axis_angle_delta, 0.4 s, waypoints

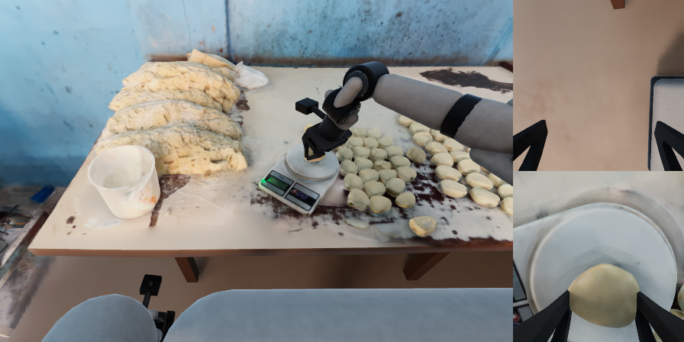R 563 -100 68, 25 18 -95, 58 -81 0, 50. L 238 339 -227, 32 22 -92, -1 -97 -24, 89. Base. Camera 62 60 515, 70 -1 -72, -1 -100 0

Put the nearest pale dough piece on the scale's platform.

right position: 0.3 -0.2 -0.1; rotation: -0.36 -0.91 0.18 0.8; gripper: 4.8
left position: 0.0 0.0 0.0
